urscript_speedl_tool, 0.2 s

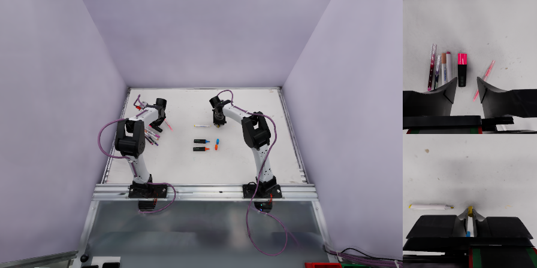R 99 952 587, 0 94 33, 100 0 0, 12. L -294 920 581, -48 80 36, 51 -7 86, 51. Camera 975, -1 88 48, 100 1 0

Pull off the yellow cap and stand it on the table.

speedl(in_tool([0.000, 0.000, 0.000, 0.00, 0.00, 0.00]), a=5) # right
rq_move(255) # right
speedl(in_tool([-0.009, -0.022, 0.019, -0.01, -0.02, 0.10]), a=5) # left
rq_move(111) # left
